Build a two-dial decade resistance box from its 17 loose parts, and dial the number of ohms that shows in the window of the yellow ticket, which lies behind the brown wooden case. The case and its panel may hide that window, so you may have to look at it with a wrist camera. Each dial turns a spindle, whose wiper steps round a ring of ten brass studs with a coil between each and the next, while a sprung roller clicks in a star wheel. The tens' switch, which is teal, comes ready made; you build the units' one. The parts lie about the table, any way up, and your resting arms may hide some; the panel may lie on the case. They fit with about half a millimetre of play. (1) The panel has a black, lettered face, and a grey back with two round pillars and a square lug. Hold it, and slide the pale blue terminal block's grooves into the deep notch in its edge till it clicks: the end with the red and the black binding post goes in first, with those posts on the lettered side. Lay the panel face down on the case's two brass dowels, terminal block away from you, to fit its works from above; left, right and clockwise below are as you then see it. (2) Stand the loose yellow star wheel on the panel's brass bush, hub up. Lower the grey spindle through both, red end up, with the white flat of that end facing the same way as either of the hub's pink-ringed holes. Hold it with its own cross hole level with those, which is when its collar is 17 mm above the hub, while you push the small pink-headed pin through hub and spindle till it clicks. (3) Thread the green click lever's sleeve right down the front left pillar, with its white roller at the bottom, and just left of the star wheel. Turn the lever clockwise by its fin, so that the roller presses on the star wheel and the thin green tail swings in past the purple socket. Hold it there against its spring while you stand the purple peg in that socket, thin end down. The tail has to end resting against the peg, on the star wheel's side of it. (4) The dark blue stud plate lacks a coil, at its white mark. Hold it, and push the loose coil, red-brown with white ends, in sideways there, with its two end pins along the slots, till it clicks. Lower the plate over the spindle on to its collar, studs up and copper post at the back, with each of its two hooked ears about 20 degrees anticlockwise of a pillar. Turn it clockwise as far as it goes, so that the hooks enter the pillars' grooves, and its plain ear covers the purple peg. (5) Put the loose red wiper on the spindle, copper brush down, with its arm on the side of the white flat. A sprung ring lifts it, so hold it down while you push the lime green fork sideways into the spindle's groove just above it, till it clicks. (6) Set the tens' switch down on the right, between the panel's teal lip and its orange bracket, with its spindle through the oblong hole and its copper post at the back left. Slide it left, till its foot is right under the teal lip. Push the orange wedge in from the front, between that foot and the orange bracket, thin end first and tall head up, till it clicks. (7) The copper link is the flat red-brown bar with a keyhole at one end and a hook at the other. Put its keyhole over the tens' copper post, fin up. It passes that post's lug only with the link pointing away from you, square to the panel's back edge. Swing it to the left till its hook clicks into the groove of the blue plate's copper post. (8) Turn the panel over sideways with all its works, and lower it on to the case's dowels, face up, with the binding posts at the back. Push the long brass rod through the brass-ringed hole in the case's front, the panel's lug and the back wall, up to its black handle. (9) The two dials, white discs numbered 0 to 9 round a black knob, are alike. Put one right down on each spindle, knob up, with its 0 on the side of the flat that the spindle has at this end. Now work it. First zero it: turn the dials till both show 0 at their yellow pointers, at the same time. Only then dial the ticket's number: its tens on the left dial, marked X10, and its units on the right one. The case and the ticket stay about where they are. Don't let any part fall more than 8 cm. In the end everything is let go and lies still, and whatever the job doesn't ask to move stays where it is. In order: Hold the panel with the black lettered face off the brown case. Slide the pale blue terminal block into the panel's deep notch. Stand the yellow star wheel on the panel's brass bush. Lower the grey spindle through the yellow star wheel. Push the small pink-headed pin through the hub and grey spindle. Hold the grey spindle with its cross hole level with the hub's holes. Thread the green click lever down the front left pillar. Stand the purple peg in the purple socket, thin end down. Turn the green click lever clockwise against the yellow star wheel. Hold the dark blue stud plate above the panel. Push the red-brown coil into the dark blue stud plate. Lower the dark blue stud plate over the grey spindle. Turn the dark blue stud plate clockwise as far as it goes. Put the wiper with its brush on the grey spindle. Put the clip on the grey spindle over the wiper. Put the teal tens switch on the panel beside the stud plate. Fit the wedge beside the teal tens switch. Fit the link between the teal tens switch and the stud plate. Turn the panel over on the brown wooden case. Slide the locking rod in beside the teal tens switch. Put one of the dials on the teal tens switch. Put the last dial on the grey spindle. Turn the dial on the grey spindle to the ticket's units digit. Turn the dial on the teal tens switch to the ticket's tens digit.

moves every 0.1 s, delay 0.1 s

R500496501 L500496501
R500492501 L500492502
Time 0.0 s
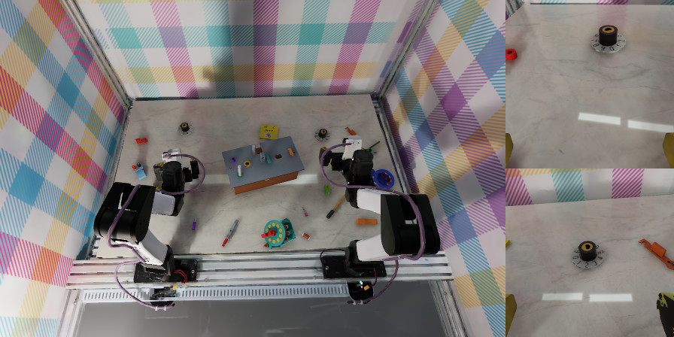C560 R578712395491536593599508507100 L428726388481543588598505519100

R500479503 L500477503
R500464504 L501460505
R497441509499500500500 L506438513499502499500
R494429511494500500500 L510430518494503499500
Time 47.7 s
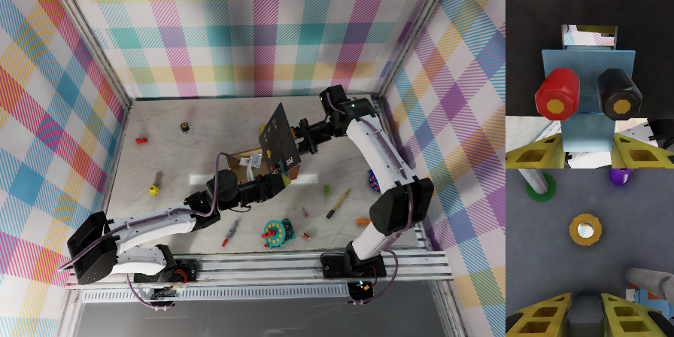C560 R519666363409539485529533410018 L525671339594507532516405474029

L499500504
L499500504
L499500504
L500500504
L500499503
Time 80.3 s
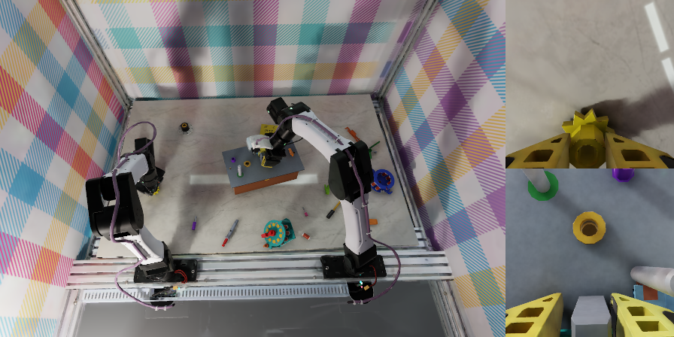C560 R507714381451586485474502597032 L405735365478597511538499592022

R511479508 L515462515501508500490
R512476506 L523460519501512500490
R516479504 L531462520500515499490
R517481502 L534466518498516499490
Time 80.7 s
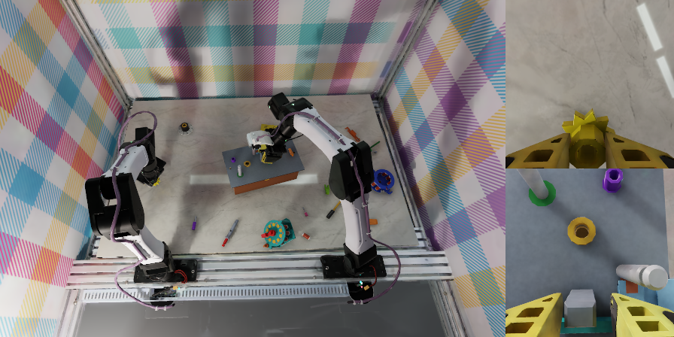C560 R507709383450586488473498596032 L408727371478596515544496590022

R517480500 L536470516497517499490
R517478499 L537475514496517499490
R517479498498500498500 L539477511496517499490
R515486497497500498500 L528484505496512499490
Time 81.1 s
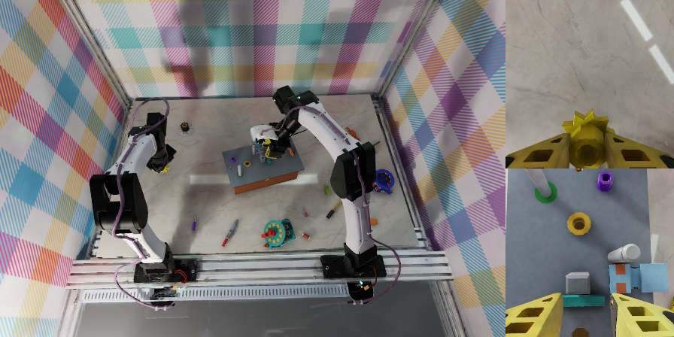C560 R510703385450586489473497596032 L419717379480596519559496581022

R506488483497496496500 L529483504497512499490
R499488470498492494500 L533483504496514499490
R494485461500490492500 L540479508497516499490
R495484467501491494500 L532483505498513499490
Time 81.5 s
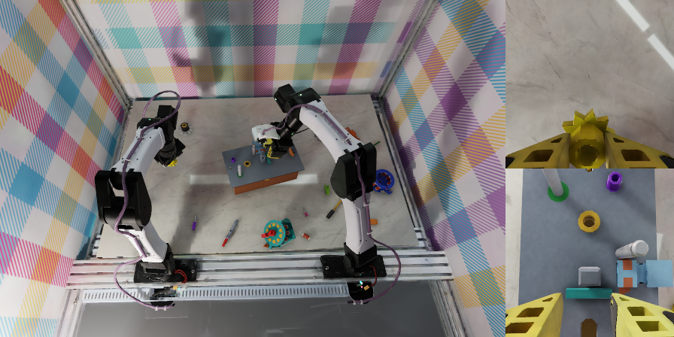C560 R510702380454587484468500595032 L429712384483596521570497571022

R498482464502491494500 L532484502497513498490
R503481462503491493500 L535485500497514499490
R503482457504490492500 L543482503497517499490
R504483466503492494500 L535486500498513499490
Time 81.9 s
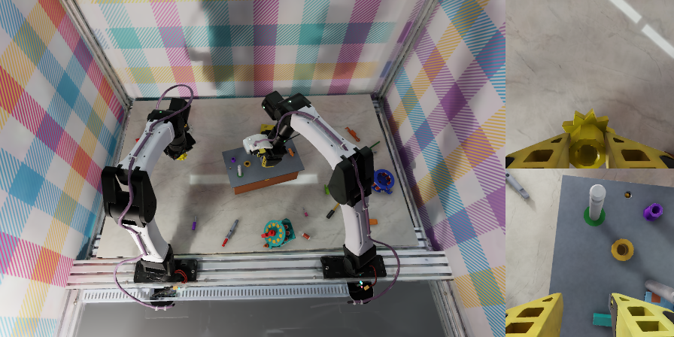C560 R506700371459589482460500591032 L437708387485596523578497563022

R503486465504491494500 L535488498497513499490
R505489465504491493500 L536489496497514499490
R504491459505489491500 L543487498498517499490
R498492458507487492500 L550487495498519499490
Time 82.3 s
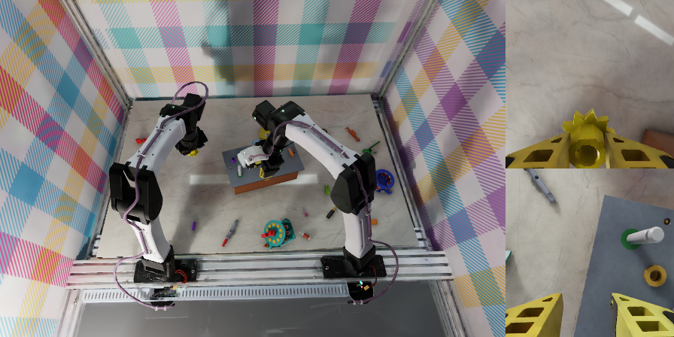C560 R504700360466592480450501587032 L448705389488596525586498551022

R498495461507486492500 L551488493498519499490
R499498466508487492500 L549489492498518499490
R496504473509488493500 L548492490497518499490
R492508476509487494500 L548493489497518499490
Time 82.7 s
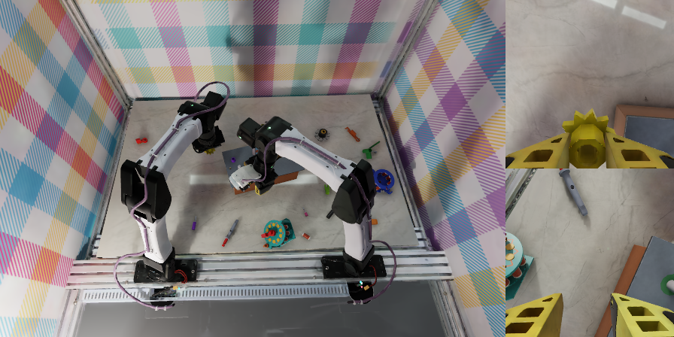C560 R500702346477595478437502578032 L463702389493596527594498534022

R488509480510487495500 L549494487498518499490
R492503491509491498500 L534495489498513499490
R489510492509492498500 L533495487498513499490
R486518492509491497500 L534496487498513499490
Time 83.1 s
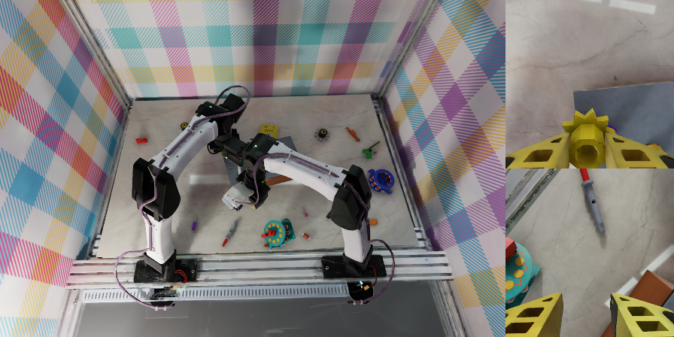C560 R496706337484597481427501569032 L477702387497596527598498518022

R482522489509489496500 L539496486498515499490
R477527486509488496500 L541498484498515499490
R478533488509489495500 L538500483498514499490
R482531492508491495500 L530500485498511499490
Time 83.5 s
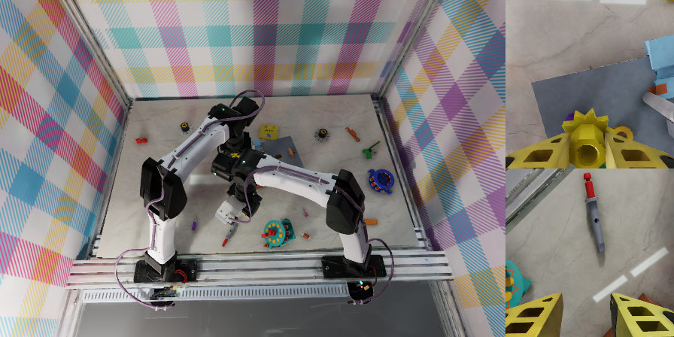C560 R490712331488598486420499559032 L487702384500596527600498505022

R484528494508492496500 L522504488499509499490
R486523495508493497500 L518506491499507498490
R489520496507493497500 L514508492499505498490
R491518496506494497500 L511510494499504498490
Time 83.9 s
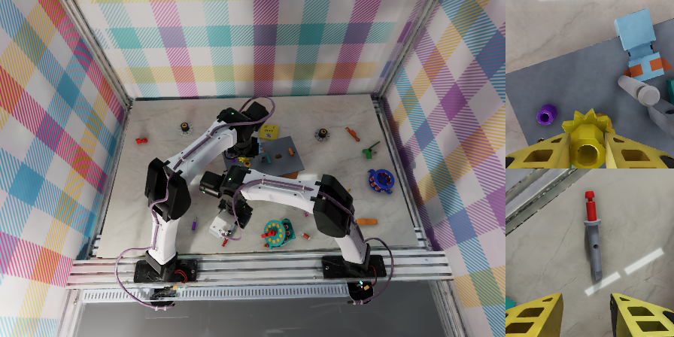C560 R484720325492599490414499552033 L493704381501596526600499497022

R493516498506495497500 L510510495499503498490
R495514500505496498500 L509508496499503498490
R497513501505497498500 L509506496500502497490
R499510502504498498500 L509505496500502498490
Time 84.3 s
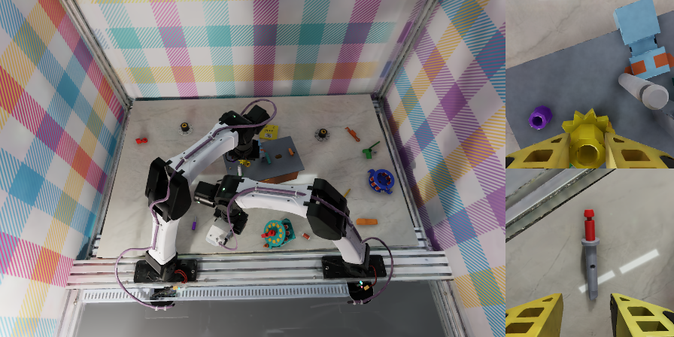C560 R482724322493599492412498547033 L493707381501597526600500496022

R499510502504498497500 L509503496499502498490
R499510501504497497500 L509499496500502497490
R498511500504497497500 L509499497500502497490
R498510501504497497500 L509499497500502497490
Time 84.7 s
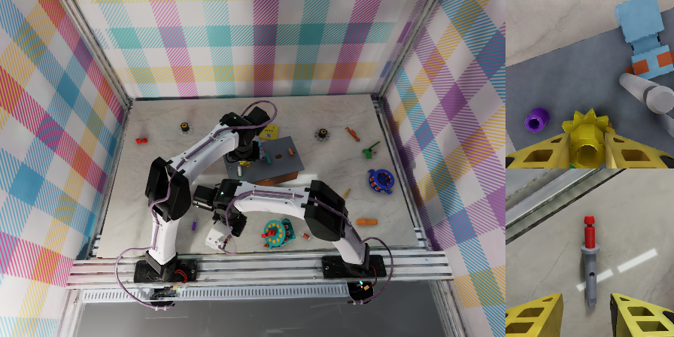C560 R481726321494600494411497545033 L493708381501597526600500496022

R500508503503498498500 L508499496499502498490
R501506505503499498500 L507499496
R502505505503499498500 L504499497
R502504505503499498500 L502499499
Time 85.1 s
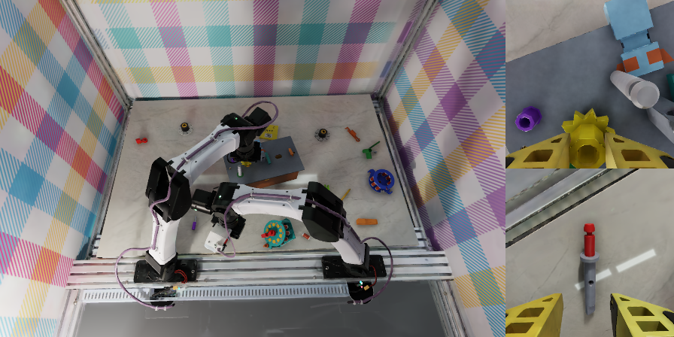C560 R480727320494600494410497544033 L495708380503597525600499495022

R502504505502499498500
R502504504
R502503503
R501501503
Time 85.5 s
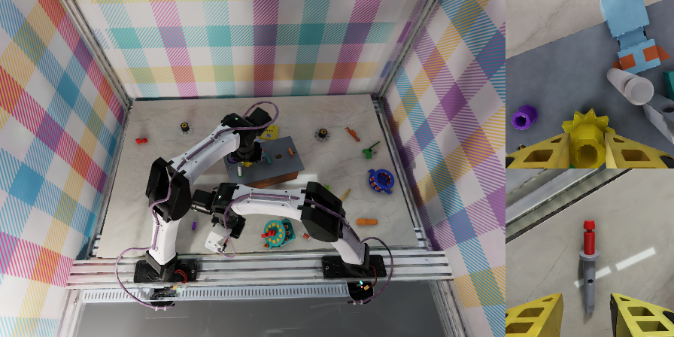C560 R480728321495600496410498543033 L495708380503597525600498494022

R501499502
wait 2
L500501501
L500503500
L500505500
L500507500
L500508500
L500509500
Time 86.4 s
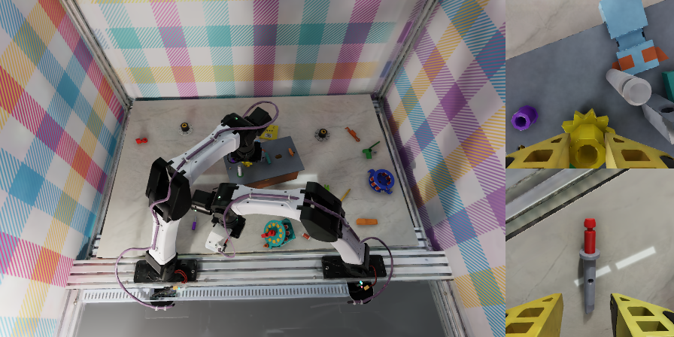C560 R480728321496600496409498542033 L495708380504597525600498494022

L499509499
L499509498
L498509498
L499508499
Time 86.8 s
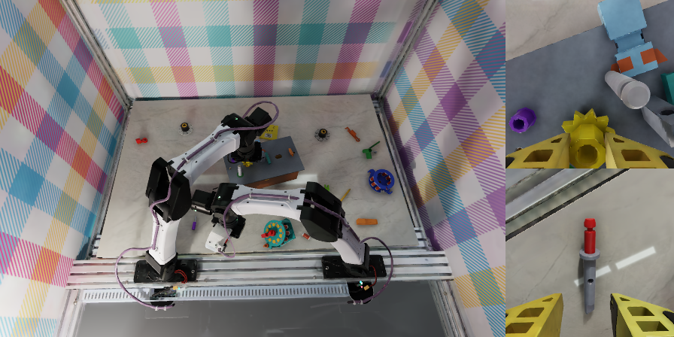C560 R480728321496600496409498542033 L496708380504597526600497494022

L498508498
L499505499
L499503500
hold
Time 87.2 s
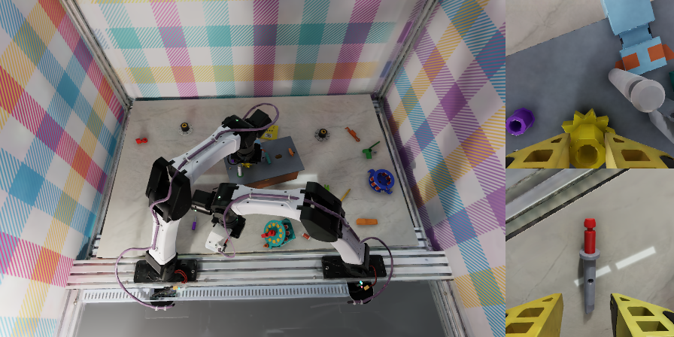C560 R480728321496600496409498542033 L495710380503597525600498494022

hold
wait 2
R502504505
R504509510499501500500
R506516515
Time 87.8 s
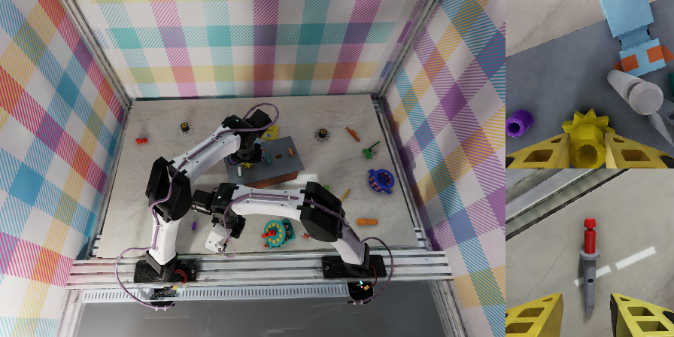C560 R480728321496600496409498542033 L495710380504597525600498494022

R507522518499502500500
R505521512
R502522509
R500520507
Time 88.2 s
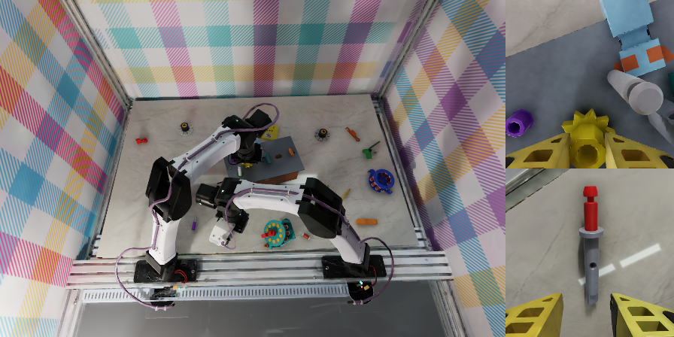C560 R483731326498600496411500545033 L495710380503597525600498494022

R500520508
R500518508
R498517504
R497516500
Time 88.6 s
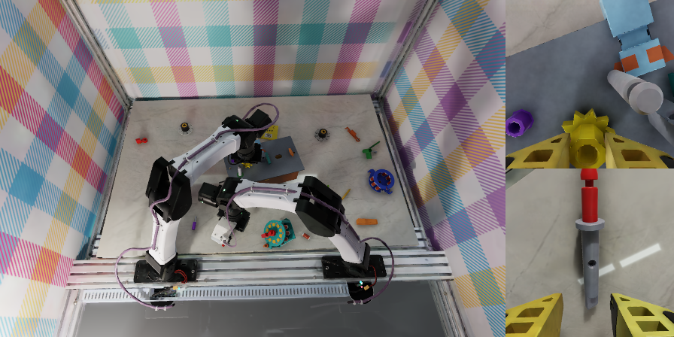C560 R484735328497600496411499545033 L495710380503597525600498494022

R496517497
R497517497
R497517498499499501494
R498516499499500501494
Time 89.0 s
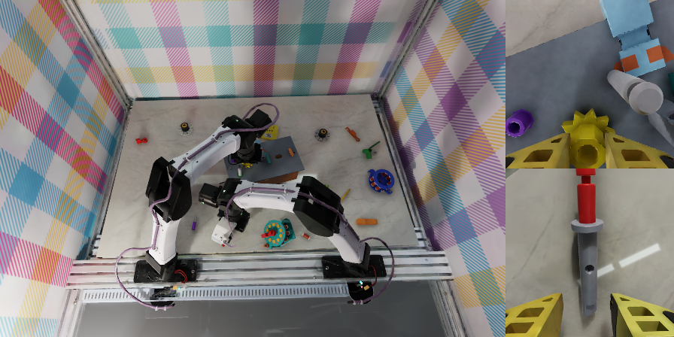C560 R484737329497600496411499545032 L495710380503597525600498494022

R498514499
R498511498
R498509498
R499509498
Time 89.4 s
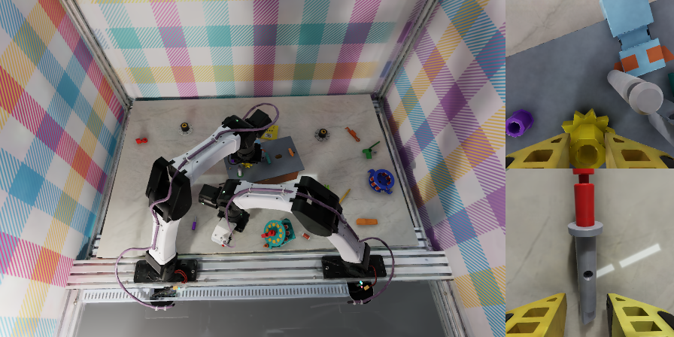C560 R483738329497600496410499545027 L495710380504597525600498494022

R499509498
R499509498
R499508498
R499505499
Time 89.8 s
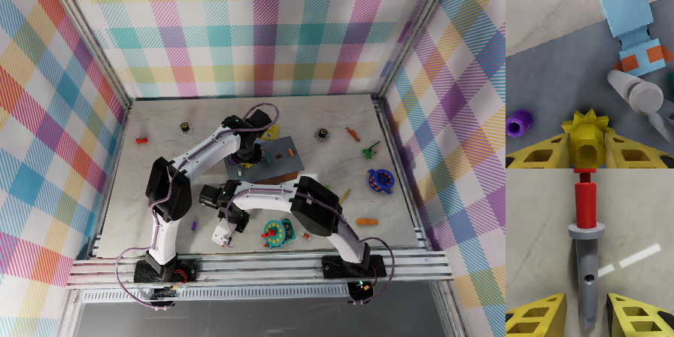C560 R484740329497600496410499545027 L495710380504597525600498494022

R498502499
R498502499
R499502498
R499502498
R500502498
R500502498
R500502498
R500502498
R500502498
R500502498
R500502498499500500473
R500502498499500500473
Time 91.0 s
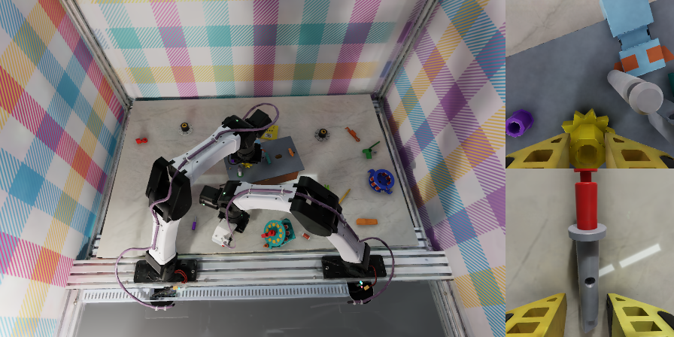C560 R484740328498600496410500545012 L495710380504597525600498494022

R499502500500500501489
R499502500500500501489
R499502500500500501489
R499502500
R499502500
R499502500
R499502500
R499502500
R499502499
R499502499
R499502499
R499502500
R499502500
R499502500
R499502500
R499502500
R499497500
R500492500500500500490
R500485500
R499478500
R499465502499501503490
R500452503499502505490
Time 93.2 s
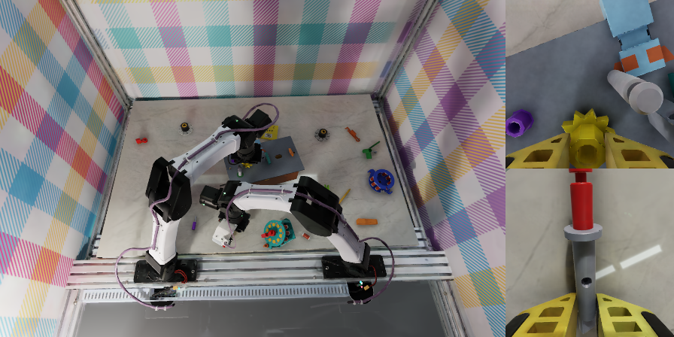C560 R483740328497600495410499545012 L495710380504597525600498494022

R504432501498502510490
R507414500498502514490
R506420500499501513490
R510419496498500515490
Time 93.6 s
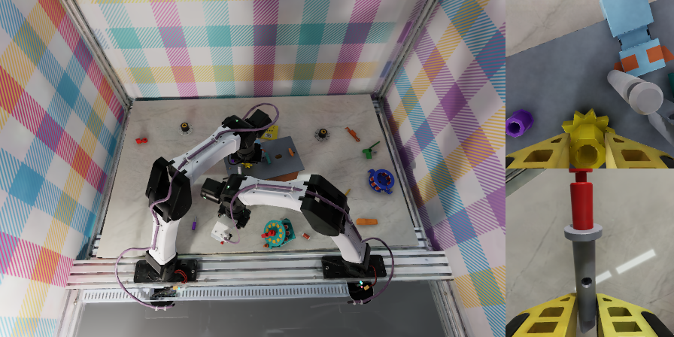C560 R483729328489599493412493546012 L495710380504597525600498494022

R510444495498499509490
R510459495499499505490
R509471497
R508476497
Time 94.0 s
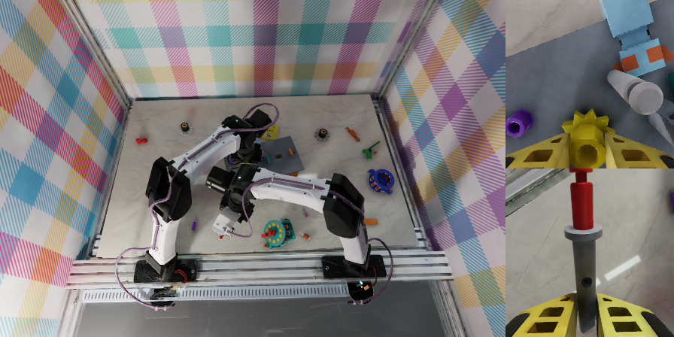C560 R484718328480598491413486547012 L495710380504597525600498494022

R507476498
R507476498
R505476499
R503479500501500503490
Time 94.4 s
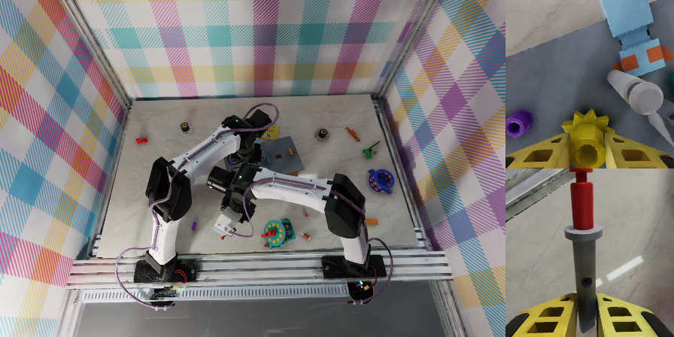C560 R485716327481598490412487546012 L495710380504597525600498494022

R501487501
R501497500
R500503501
R499503501
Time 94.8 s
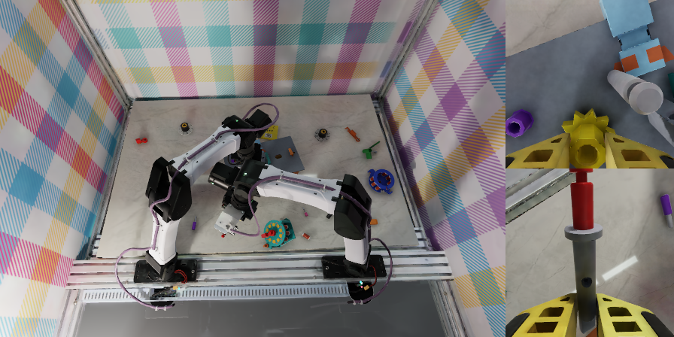C560 R486711327478597491413485546012 L495710380504597525600498494022

R498503501
R498503501
R498503501
R499504500
R499504500
R499504500
R499504500
R499503500
R499503500
R499503500 L500500500501500500514
R499503500 L500500500501500500514
R499503500 L500500500501500500512
R499502500 L503494503
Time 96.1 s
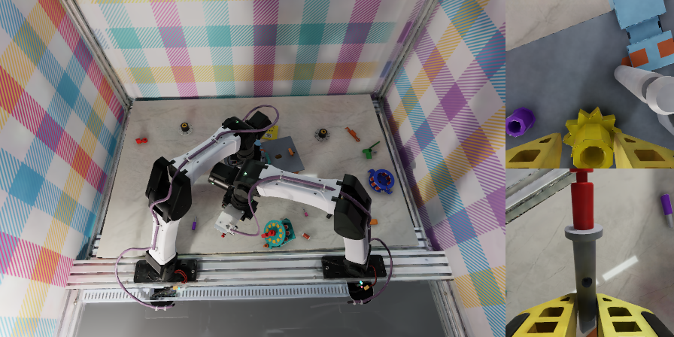C560 R486711327479597491413485546012 L494712379502597524600500494034

L504493503
L504493503
L504493503
L504493503
L503489503
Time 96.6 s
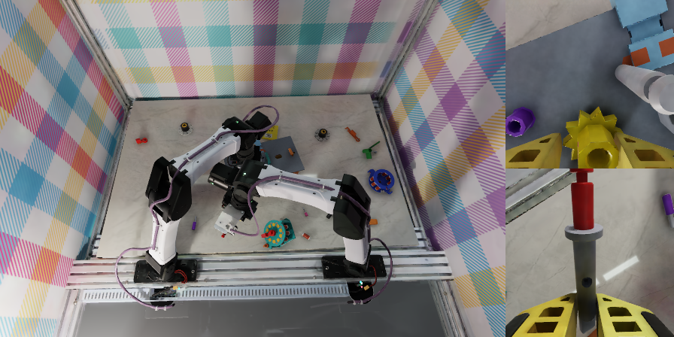C560 R486711327479597491413485546012 L494712379502597524600500494034

L503485502501500498500
L502479500
L501476497
L492475494497499499500
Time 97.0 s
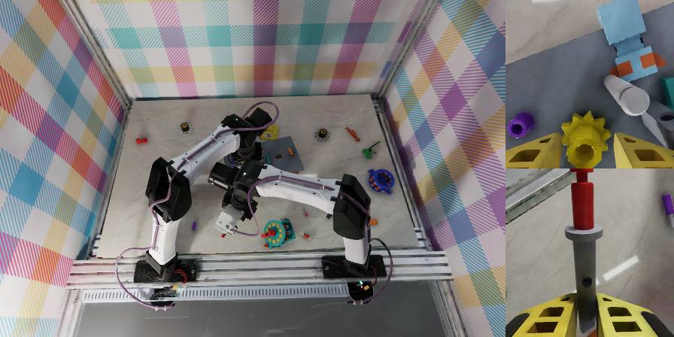C560 R486711327479597491413485546012 L496707381504596527600497494034

L486473494495497499500
R502499507500502501490 L474473496493495495500
R505497513499504502490 L465474499492492492500
R506496517499506503490 L458477500491491490500
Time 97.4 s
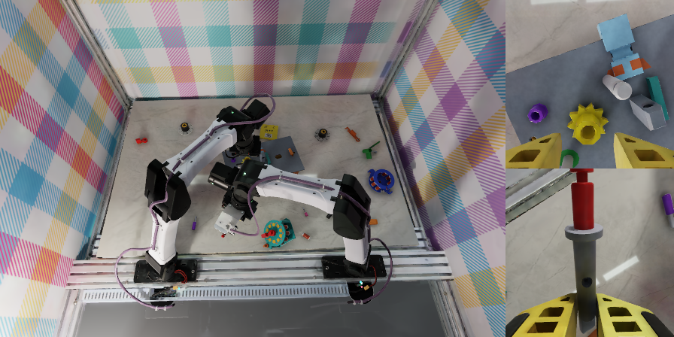C560 R486711328479597491413485547012 L493700382506596527600495497034

R510493524499508504490 L459476498491491488500
R512490528500509505490 L463476495492493485500
R514488529500510506490 L467477493492494484500
R517484532500511508490 L474475486493497483500
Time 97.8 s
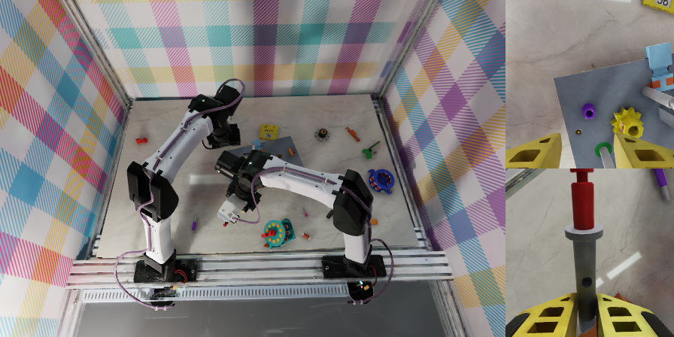C560 R489711338476597492419484556012 L476691385513596525598484512034

R519480533500511509490 L482476480492500482500
R520475533501512511490 L489477475492502481500
R521472533502512512490 L501478468492506481495
R523473531503512512490 L512478463492509481495
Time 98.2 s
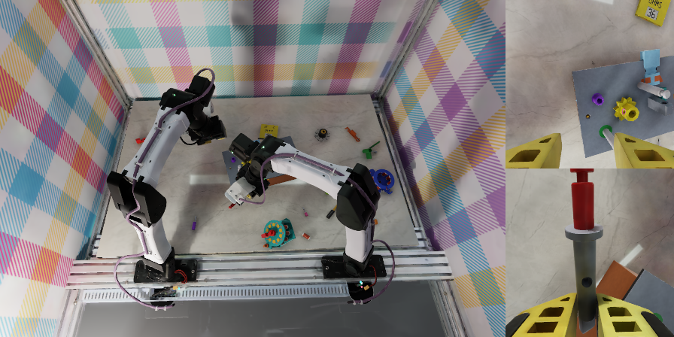C560 R494709349470595493427482566012 L470683383525594525594471516034

R523474530503511511490 L520479459493512481500
R524474530504511511490 L525480457493514482500
R524473530504511512490 L529481455493515483500
R525473528504511512490 L532482455493516484500
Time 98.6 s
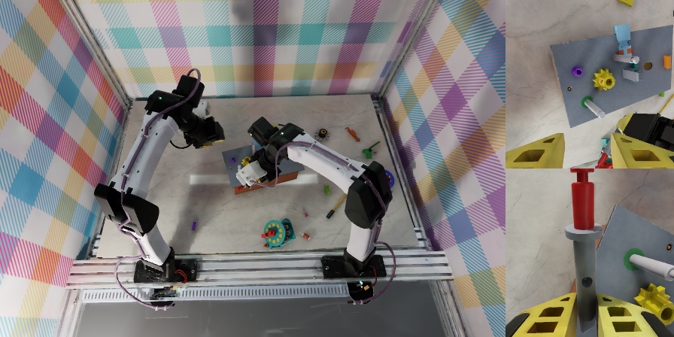C560 R502705360462593499439476576012 L473676375540589521590457510030

R525470526506510514490 L534483453493517484500
R525468524507510516490 L533484452493518485500
R521468519508508516490 L528486457493516486500
R511467511509504518490 L527487458493515487500
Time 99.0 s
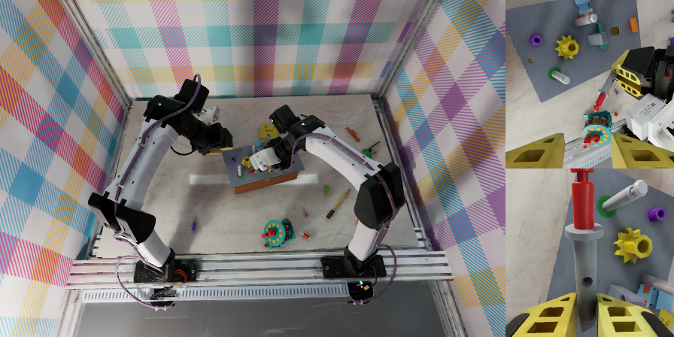C560 R512701370453588506453469583012 L482670364553584514585447498030

R502467504510500519490 L526490460493514487500
R497473499509498515490 L520493467494512489500
R490473493509495515490 L519500475495509491500
R485475489510493514490 L519504482496507492500
